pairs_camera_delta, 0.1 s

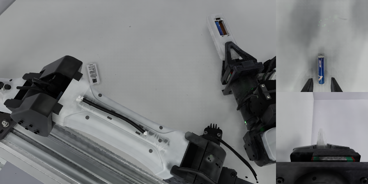R 212 -96 742, -20 -85 48, 2 -50 -87, 22. L 149 186 669, 29 23 93, 94 11 -32, 25. Camera 703, 1 -47 -88

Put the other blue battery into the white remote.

R: position x=+0 y=+0 z=+0 rotation rx=+0.0 ry=+0.0 rz=+0.0 grip=-22 | L: position x=+1 y=+4 z=+8 rotation rx=-0.4 ry=+0.0 rz=-1.7 grip=-4
